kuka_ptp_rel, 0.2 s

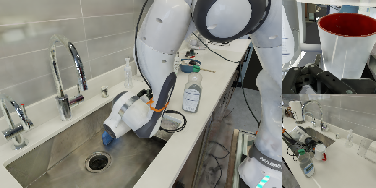R joints 34 37 -19 -122 -62 85 154, 450 -149 92, -16 -98 8, 99 -16 -4, 84. Camera 172 549 477, 43 -77 -48, -87 -49 0

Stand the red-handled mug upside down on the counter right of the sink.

PTP_REL {A1 0.87, A2 5.86, A3 -1.34, A4 3.27, A5 0.97, A6 -0.98, A7 0.69}
GRIP(44.0)
